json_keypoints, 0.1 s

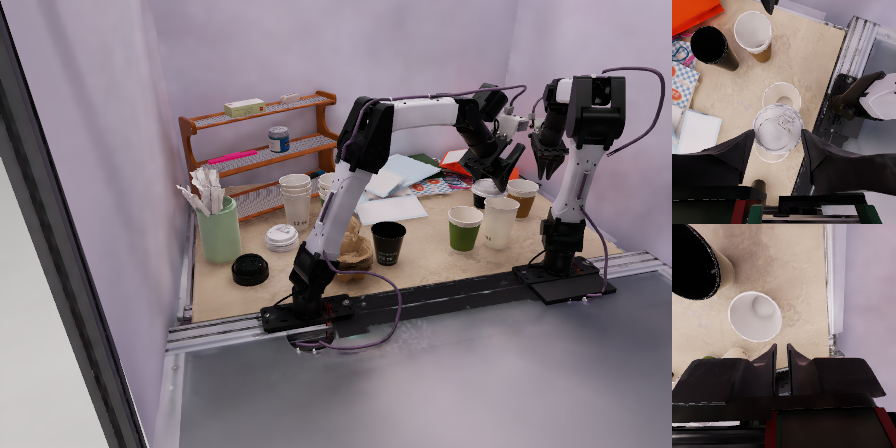R 261 -425 152, 31 -12 -94, -28 -96 3, 14. L 170 -202 200, 21 -66 -72, -96 -29 -1, 73. Camera -779 419 675, 85 -20 -49, -23 -97 -1
{"right": {"points": [223.9, -410.0, 264.8, 265.6, -408.1, 151.0, 255.9, -441.1, 152.1]}, "left": {"points": [145.0, -122.3, 286.3, 125.6, -215.2, 199.3, 214.9, -187.9, 200.3]}}

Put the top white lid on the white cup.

{"right": {"points": [244.1, -415.6, 248.9, 286.4, -414.0, 135.3, 276.6, -447.3, 136.5]}, "left": {"points": [148.1, -151.6, 272.5, 129.9, -243.8, 185.0, 217.1, -216.8, 186.0]}}
